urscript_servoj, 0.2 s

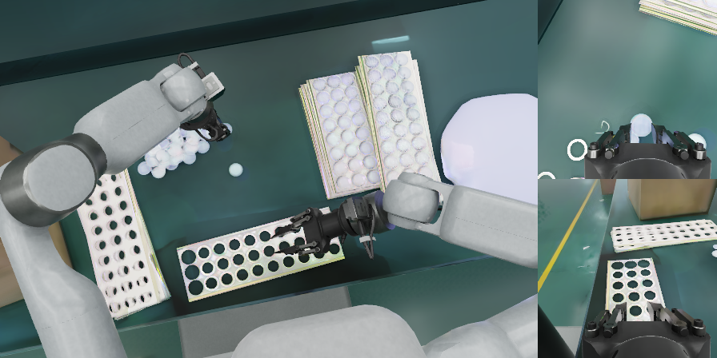R joints 23 12 -87 125 47 -7 -35, 274 -49 95, -3 78 -62, 100 3 -1, 31. L joints 133 82 -65 -73 -99 31 22, 564 15 43, 11 -25 -96, -92 -40 0, 30. Camera 116 -1 1208, 26 -5 -96, -19 -98 0
servoj([0.4023, 0.2104, -1.5182, 2.1765, 0.8245, -0.1200, -0.6038]) # right
rq_move(166) # right
servoj([2.3268, 1.4289, -1.1354, -1.2715, -1.7282, 0.5411, 0.3891]) # left
rq_move(170) # left

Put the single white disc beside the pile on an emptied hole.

servoj([2.3239, 1.4274, -1.1375, -1.2766, -1.7296, 0.5415, 0.3939]) # left
rq_move(193) # left
